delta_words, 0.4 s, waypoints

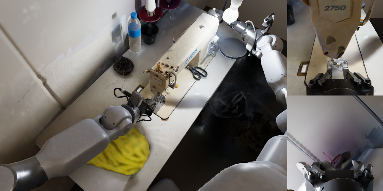R 359 654 846, -60 4 80, 58 71 40, 82. L 43 810 434, 45 67 60, 80 1 -60, 26. Camera 852, 0 87 50, 100 0 0

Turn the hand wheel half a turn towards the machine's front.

R right 22 down 18 near 14 tipnear 2 tipright 2 close 2 L down 1 away 1 tipaway 0 open 1
